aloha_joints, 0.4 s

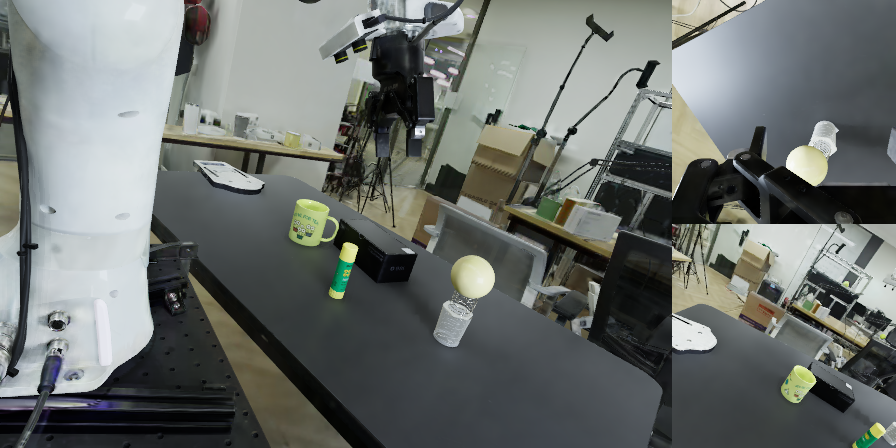R joints -8 -32 18 -156 -11 130 28, 386 7 317, 13 -29 -95, 24 94 -26, 85. Camera -37 -428 398, 59 74 -32, 81 -53 26
[-0.136, -0.559, 0.312, -2.722, -0.187, 2.277, 0.483, 1.00]

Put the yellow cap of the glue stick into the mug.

[-0.087, -0.359, 0.285, -2.690, -0.131, 2.413, 0.346, 1.00]
